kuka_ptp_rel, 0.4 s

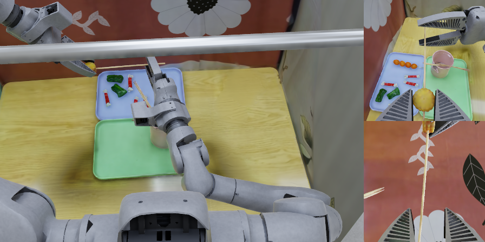R joints -43 -32 -72 -129 -79 -61 29, 598 48 283, 96 29 0, 0 0 100, 57. L joints -64 52 144 -79 -67 12 -69, 570 211 297, 9 -57 -82, -99 -17 0, 38. Camera -236 -16 1149, 58 -2 -81, -4 -100 0

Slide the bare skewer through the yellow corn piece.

R: PTP_REL {A1 -2.32, A2 -0.07, A3 2.76, A4 -0.39, A5 -1.64, A6 1.71, A7 1.15}
R: GRIP(57.5)
L: GRIP(26.3)
